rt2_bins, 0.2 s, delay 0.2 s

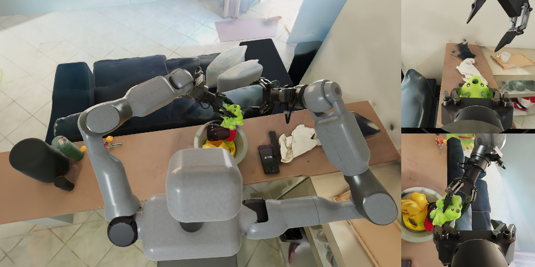R 462 -260 424, 53 49 -70, 79 1 61, 89. L 467 -211 312, -12 -83 -55, -99 5 14, 68. Camera -98 -22 1190, 46 -3 -89, -6 -100 0

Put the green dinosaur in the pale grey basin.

0 128 128 128 128 128 128 0 107 111 88 140 129 119 178
